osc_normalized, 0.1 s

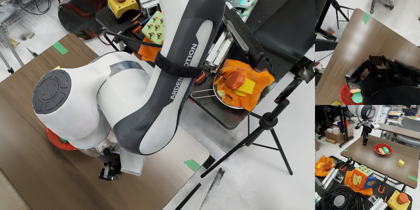R 587 193 19, -12 16 -98, 82 57 -1, 43. Camera 639 383 686, -29 -33 -90, -73 68 -2

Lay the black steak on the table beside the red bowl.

[0.001, 0.000, -0.021, 0.000, 0.000, 0.000, 0.95]
